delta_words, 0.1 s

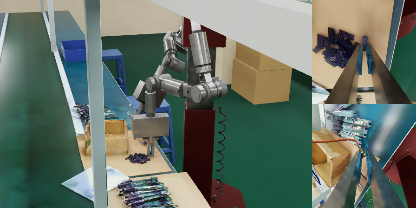R -83 783 1956, -44 87 -21, 71 48 51, 8. L -22 823 1664, 0 100 0, 98 0 19, 7. Base. Camera 845, 0 34 94, 100 0 0

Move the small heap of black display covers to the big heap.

R right 0 tipaway 0 close 6 L right 0 open 13 B500500500
